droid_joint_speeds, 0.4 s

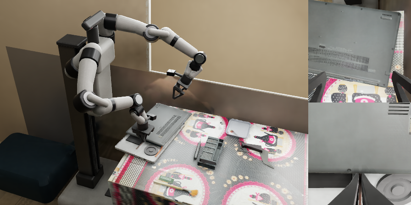R joints -44 57 -76 -128 10 63 -31, 303 -138 37, 2 8 -100, 99 -17 0, 4. L joints -86 4 -120 -27 -20 -89 -13, 396 134 178, -43 -11 -90, 1 99 -12, 90. Camera 825 -1460 1245, -27 78 -56, 94 33 0

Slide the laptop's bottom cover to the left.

[0.02, -0.09, 0.01, 0.00, 0.01, 0.08, 0.02, 1.00, -0.04, -0.03, -0.13, -0.05, -0.08, 0.04, 0.24, 0.01]
